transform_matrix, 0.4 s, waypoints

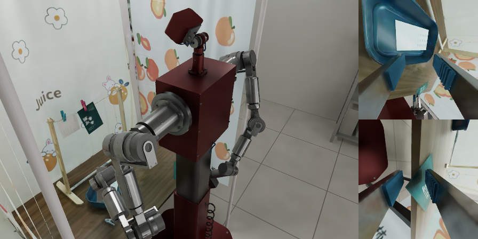R 109 -130 3, 80 11 -59, 58 7 81, 36. L 336 218 147, 44 -51 -74, 48 -56 68, 46. Camera -437 756 1142, 46 -68 -58, -83 -56 0
right matrix: -0.133 0.582 0.802 0.109 0.991 0.073 0.111 -0.130 0.006 0.810 -0.587 0.003; gripper: 0.036
left matrix: 0.758 0.477 0.445 0.336 0.652 -0.559 -0.511 0.218 0.005 0.678 -0.735 0.147; gripper: 0.046

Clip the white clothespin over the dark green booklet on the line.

right matrix: -0.138 0.581 0.802 0.110 0.990 0.079 0.112 -0.131 0.002 0.810 -0.586 0.003; gripper: 0.013
left matrix: 0.764 0.476 0.437 0.336 0.646 -0.564 -0.514 0.217 0.002 0.675 -0.738 0.149
